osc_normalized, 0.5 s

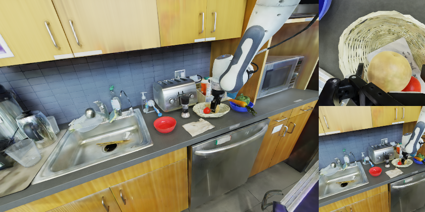R 545 -70 53, 17 -18 -97, -34 91 -23, 86. Camera 77 559 451, 82 -38 -43, -46 -88 -12

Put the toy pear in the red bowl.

[0.002, -0.006, -0.028, 0.000, 0.000, 0.000, -1.00]
